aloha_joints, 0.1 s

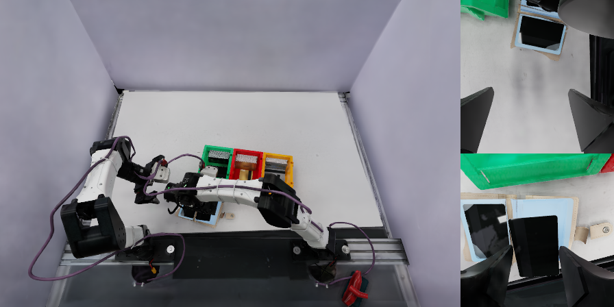R joints 74 131 110 -72 24 90, 148 104 54, 38 -15 -91, -26 -96 5, 54. L joints 12 76 56 -82 41 109, 183 255 136, -3 -67 -74, -100 5 0, 90. Camera -169 17 957, 52 -1 -86, 0 -100 1
[0.202, 1.328, 0.971, -1.435, 0.720, 1.901, 0.98, 1.300, 2.291, 1.927, -1.262, 0.418, 1.571, 0.59]

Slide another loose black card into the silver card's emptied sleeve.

[0.203, 1.334, 0.974, -1.440, 0.727, 1.905, 0.98, 1.294, 2.270, 1.931, -1.259, 0.412, 1.565, 0.56]
